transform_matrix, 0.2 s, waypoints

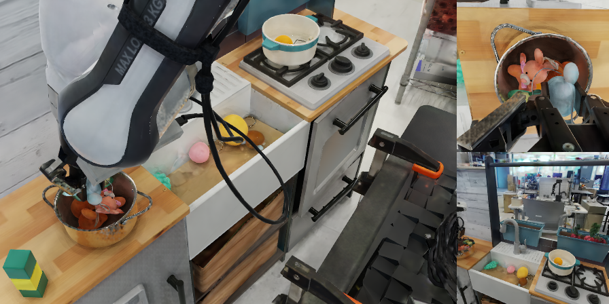R 681 175 262, 16 7 -98, 11 99 8, 28. Camera 240 422 823, 41 -55 -72, -80 -60 0
matrix: -0.981 0.109 0.160 0.681 0.121 0.990 0.066 0.175 -0.152 0.084 -0.985 0.262; gripper: 0.028

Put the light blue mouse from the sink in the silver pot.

matrix: -0.973 0.138 0.185 0.694 0.152 0.986 0.063 0.177 -0.174 0.090 -0.981 0.235; gripper: 0.000
